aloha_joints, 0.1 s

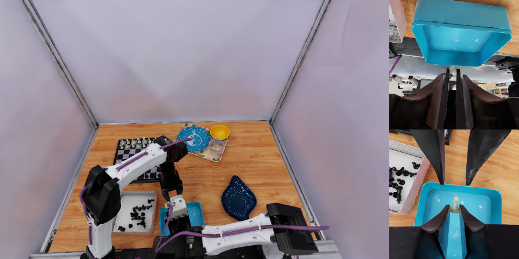R joints 90 93 59 -30 59 59, 129 32 129, 86 22 -46, 27 -96 3, 15. L joints -42 112 97 -86 16 -55, 181 46 145, -33 -8 -94, 26 -96 -1, 30. Camera -108 -16 886, 67 -4 -74, -4 -100 1
[-0.734, 1.959, 1.697, -1.506, 0.272, -0.968, 0.35, 1.573, 1.626, 1.033, -0.532, 1.036, 1.032, 0.17]

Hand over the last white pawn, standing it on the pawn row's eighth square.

[-0.735, 1.961, 1.689, -1.497, 0.271, -0.969, 0.35, 1.573, 1.626, 1.033, -0.532, 1.036, 1.032, 0.10]
